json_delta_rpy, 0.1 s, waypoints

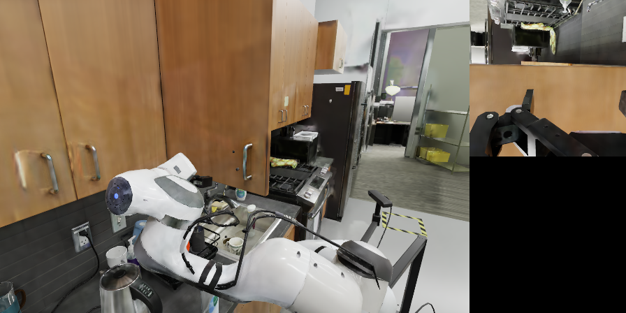R 407 177 535, 20 -94 -26, 98 22 -2, 89. Camera -34 741 802, 45 -85 -27, -88 -47 0

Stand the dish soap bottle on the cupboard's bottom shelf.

{"arm": {"position": {"x": 45.1, "y": -5.7, "z": -62.9}, "rotation": {"roll": -10.2, "pitch": -3.3, "yaw": 5.8}}}
